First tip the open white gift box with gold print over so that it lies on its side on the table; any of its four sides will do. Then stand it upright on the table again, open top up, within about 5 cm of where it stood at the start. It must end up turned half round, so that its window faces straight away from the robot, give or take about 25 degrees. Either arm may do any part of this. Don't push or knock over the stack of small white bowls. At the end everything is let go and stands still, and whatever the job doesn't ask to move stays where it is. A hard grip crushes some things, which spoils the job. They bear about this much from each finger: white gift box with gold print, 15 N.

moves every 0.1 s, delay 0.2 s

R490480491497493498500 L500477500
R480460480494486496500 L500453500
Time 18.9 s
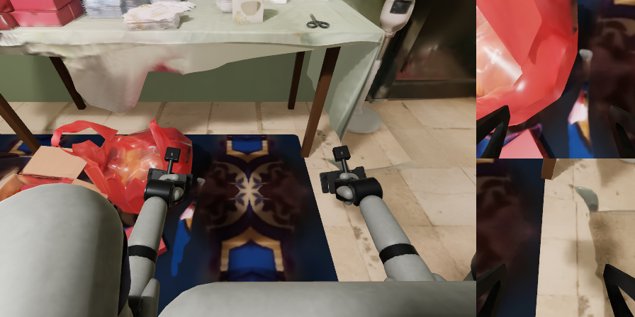C545 R585656384513565575598478502089e576603265 L443657384488566574598521498089e453603266

R476448477495482495500 L500437503
R478454474493483494500 L497439502
R477459471492483495500 L497443500
R474457473492482495500 L498441501
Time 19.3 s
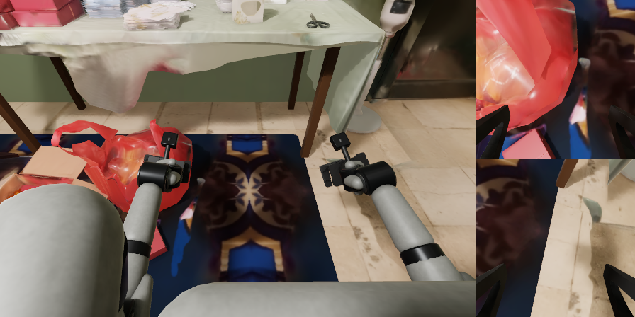C545 R577636376504570572593472523089e586599261 L443637383488566574598521497089e450602266

R477452475493482494500 L499439502
R476449476493482494500 L499439502
R477450476493483494500 L500440501
R476451476493483495500 L500439502
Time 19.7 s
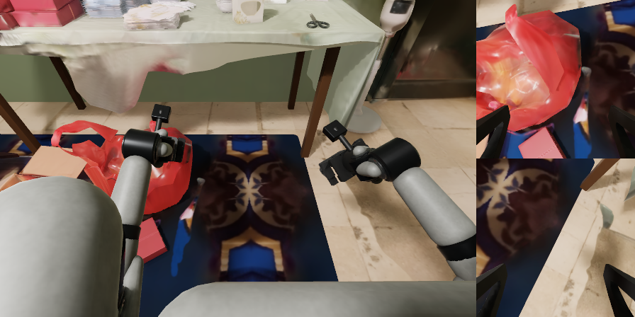C545 R567618366492577563582470548089e599588262 L442614383487566574598521498089e447598271

R477450476494483495500 L499438502
R477449476494482494500e530427521 L499438502
R480449477494483493500 L500438501
R483445480496484492500 L501438501
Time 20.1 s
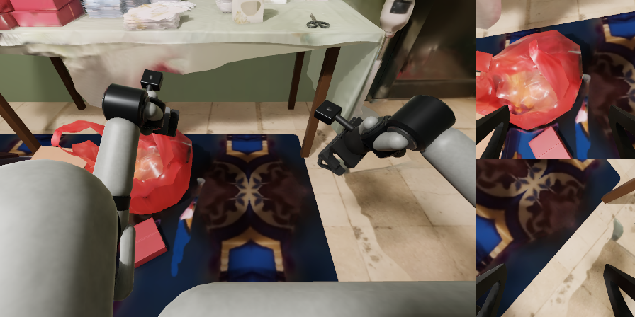C545 R555599355481584550566473571089e609568269 L442591383487567573598521498089e443590279

R481444481496484493500 L493438502502500502500
R488463487497490497500 L493460500500499502500
R487458489498490497500e500433499 L496459500501501501500
R493475490498493497500e500443498 L499474498498499500500
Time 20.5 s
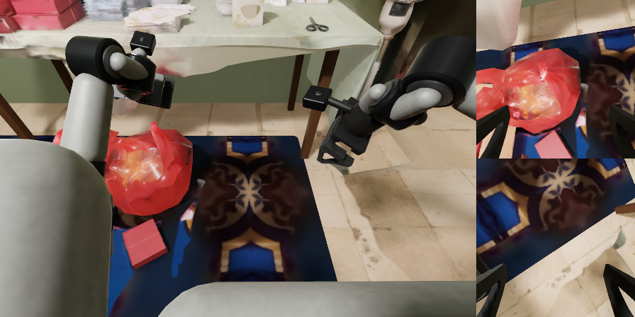C545 R548586347479589541549474583089e614545274 L443575384489564576598521497089e438582285

R489457491499490497500 L499461500501501500500
R493470493498494498500 L500469499498498500500
R487462487497490497500 L497459500501500501500
R490473491498493498500e495449500 L499469499500500501500
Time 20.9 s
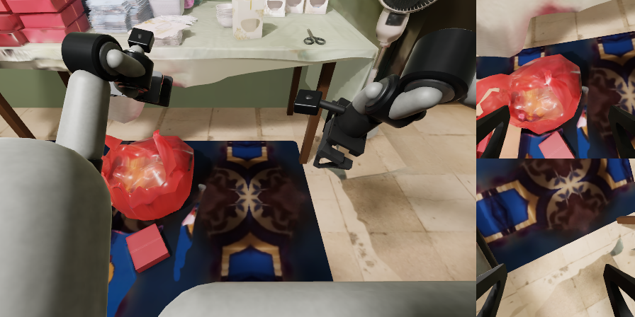C545 R543585342477592533536476590089e614535274 L443574384489564576598521496089e437581285

R493480497500496499500e496455500 L499481498498497501500
R493468495499494497500 L498470500499499500500
R491473491497493498500 L501473499498498500500
R483459488498489498500 L498457501501501501500
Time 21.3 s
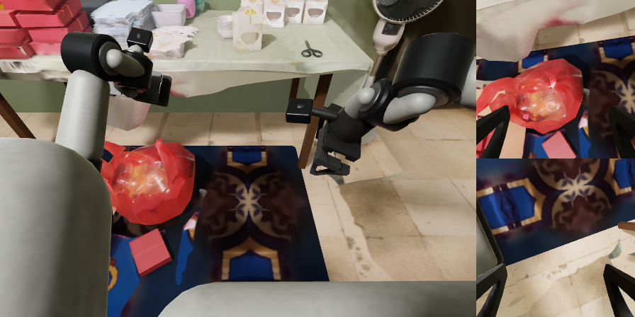C545 R540589338478594527528479594089e612529274 L443576384490565575598520496089e437581285

R488472491498493498500e493453502 L499470498498498500500
R483462486496489498500e490443502 L498459500501501501500
R491469494498493498500 L498471499500499501500
R495478500501497499500 L498481498498497501500
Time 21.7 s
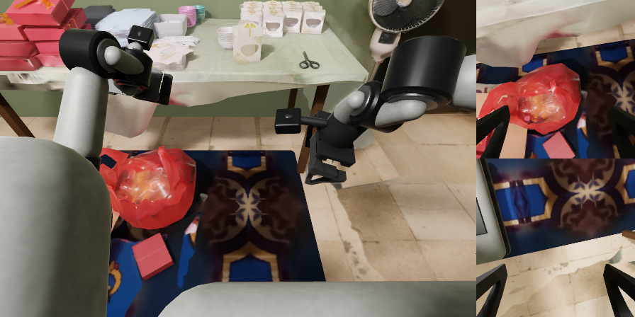C545 R535590333478596519515484598089e610525276 L443574384490564576598521495089e437581285

R489474490498493498500 L499471500500499500500
R490479488496493499500e493459503 L499473498498498500500
R484461489498489498500e489446503 L499458501501501501500
R491471493498493498500 L500469499498498501500
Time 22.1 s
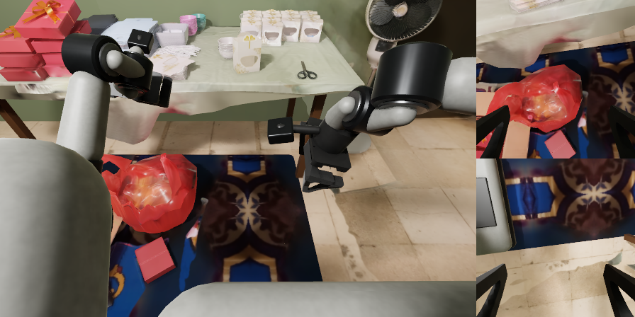C545 R531590329478596515505486599089e607522277 L443574384489564576598521496089e437581285

R483460488497489497500 L498458500501501501500
R489473489497492498500 L498470499500499500500
R494483496500496499500 L499481498498497501500
R489473491498493498500e490457505 L498471499499499501500
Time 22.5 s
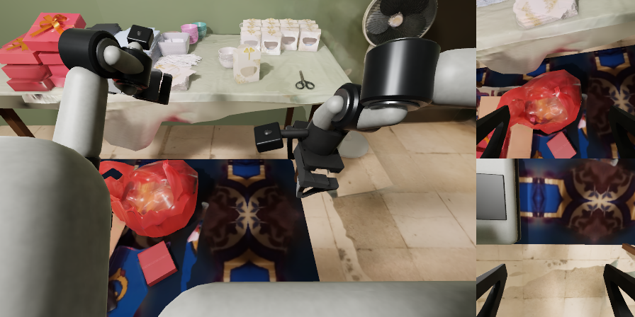C545 R526589325481598508493490599089e604517279 L443572384491564576598521495089e437580285

R490477489496494498500e490458505 L500474498498498500500
R482458488497489498500 L498457501501500501500
R489471490497492499500 L499470499498498500500
R486464485496489497500 L498458500501501501500
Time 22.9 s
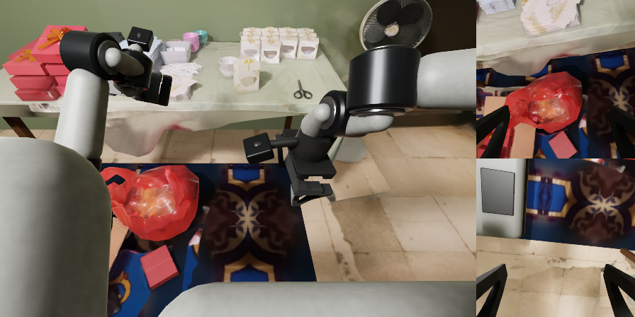C545 R522591322483598504484494599089e600514281 L443574384490564576598520496089e437581285

R491475490498493498500 L499470499500499501500
R493484496500496500500 L498481498498496501500
R489474490498492498500e488460506 L498471500499499500500
R491477489496493498500e487461507 L500473498498499500500
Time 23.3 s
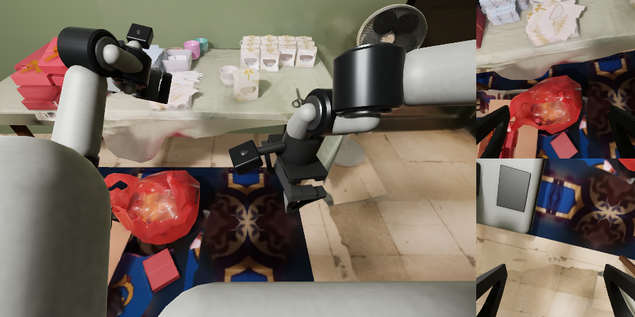C545 R519593318485599500475496597089e596512284 L442574384489564576598521497089e437580285

R492480497499496500500 L499479499
R499493499 L499493498498497501500
R501499498 L500498499
R499498499e501501498 Le498501501
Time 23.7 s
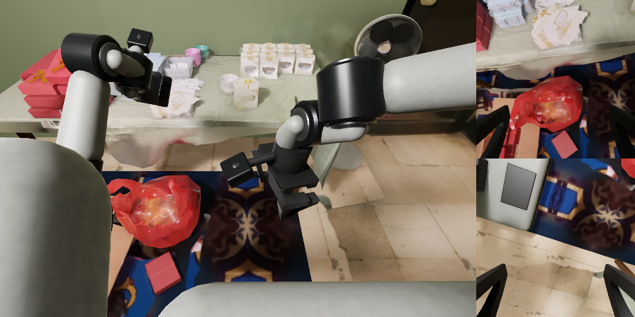C545 R517597316488599496469500595089e594513286 L442577384488565575598521497089e438583285

Re501503497 Le496503502
Le496505501
Re501504497 Le496505501
Re501504497 Le496505501
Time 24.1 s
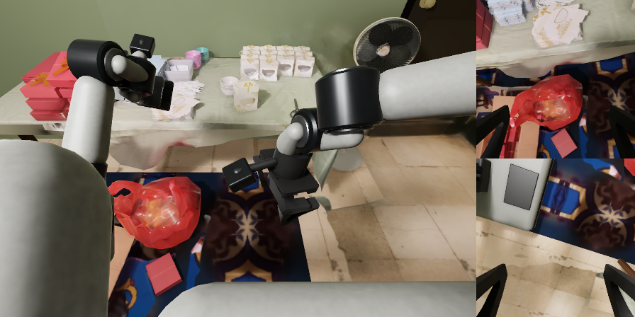C545 R517597315487599495469501595089e594513286 L443578384488565575598521498089e439583284

Le496505501
Le496505501
Le496505501
B505500500
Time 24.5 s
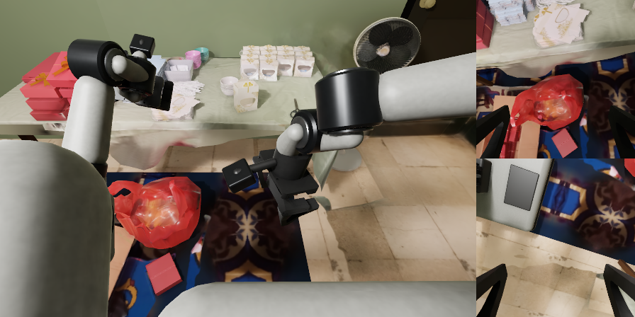C545 R517598315487599495469501595089e594513287 L442578383488566575598521498089e439583285

B510500499
B515500500
B519500500
B520500500
B520500500
B520500500
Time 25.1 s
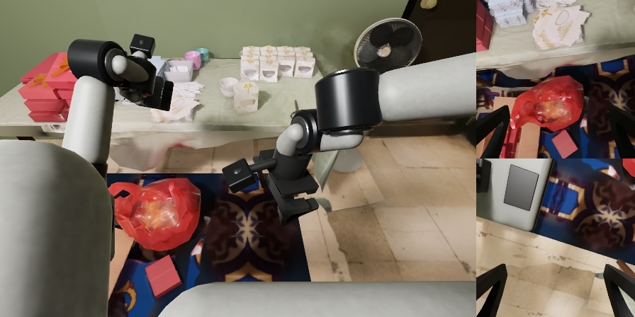C545 R517598315487599495469501595089e594513286 L442578383488566574598521498089e439583284

B519500500
B519500500
B520500500
B520500500
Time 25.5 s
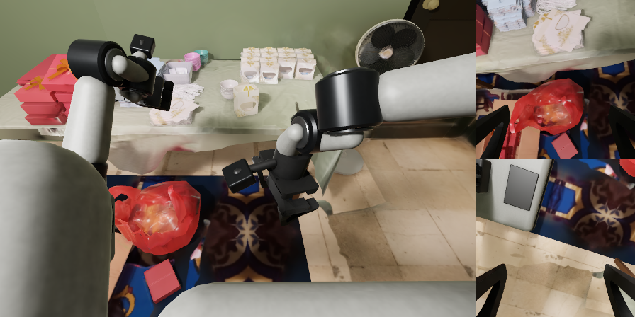C545 R517598315487599495469501595089e594514286 L442578383488566574598521498089e439583284

B520500500
B520500500
B520500500
B520500500
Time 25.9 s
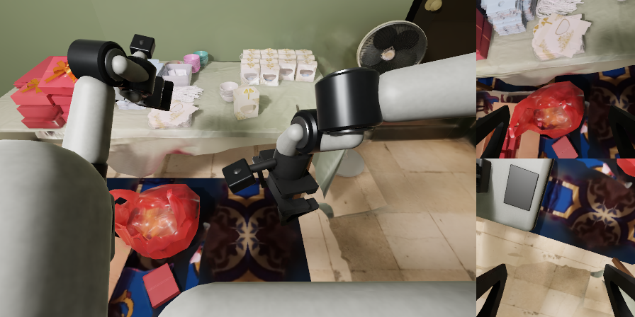C545 R517598315487599495469501595089e594514286 L442578383488566574598521498089e439583284

B520500500
B519500500
B519500500
B519500500
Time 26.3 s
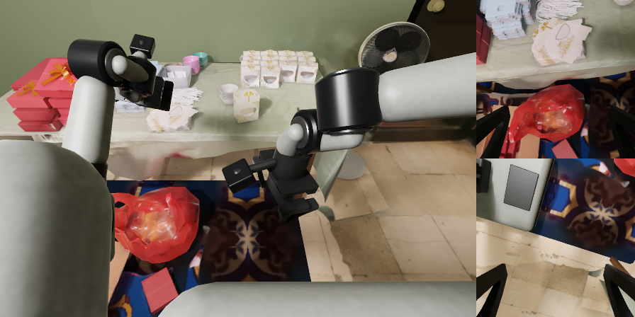C545 R517598315487599495469501595089e594514286 L442578383488566574598521498089e439583284

B520500500
B520500500
B520500500
B520500500
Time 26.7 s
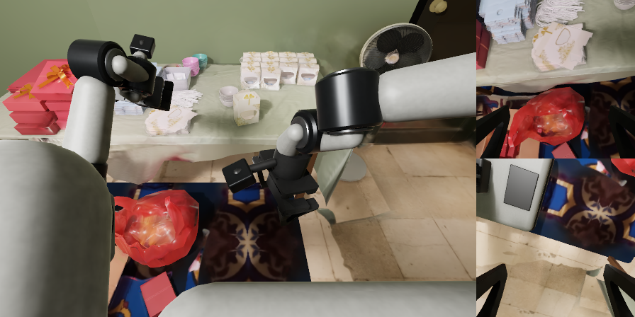C545 R517598315487599495469501595089e594514286 L442578383488566574598521498089e439583284

B520500500
B520500500
B520500500
B519500500
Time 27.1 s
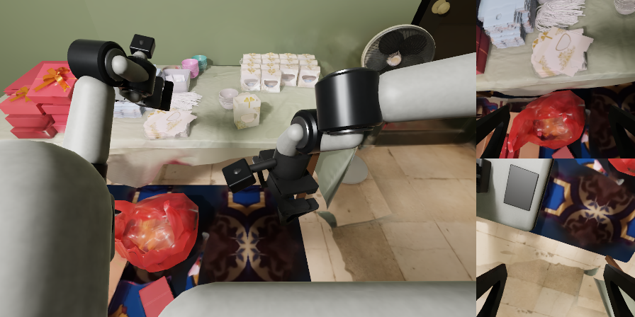C545 R517598315487599495469501595089e594514286 L442578383488566574598521498089e439583284

B519500500
B519500500
B520500500
B520500500
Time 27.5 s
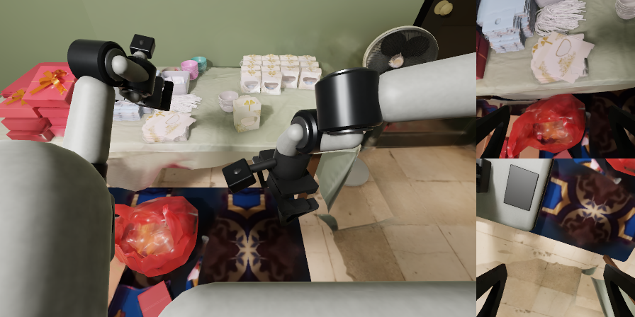C545 R517598315487599495469501595089e594514286 L442578383488566574598521498089e439583284

B520500500
B520500500
B520500500
B520500500
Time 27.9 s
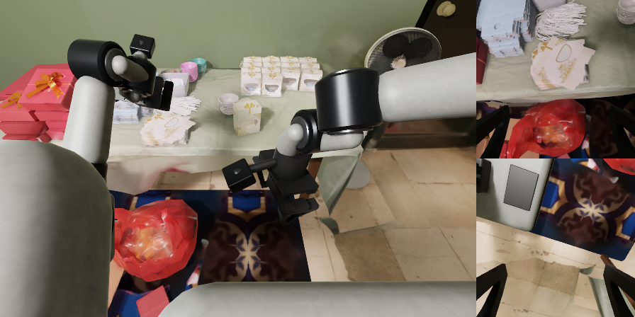C545 R517598315487599495469501595089e594514286 L442578383488566574598521498089e439583284

B520500500
B519500500
B519500500
B519500500
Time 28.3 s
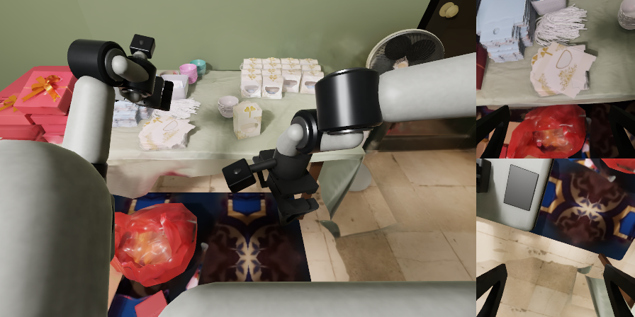C545 R517598315487599495469501595089e594514286 L442578383488566574598521498089e439583284

B520500500
B520500500
B520500500
B520500500
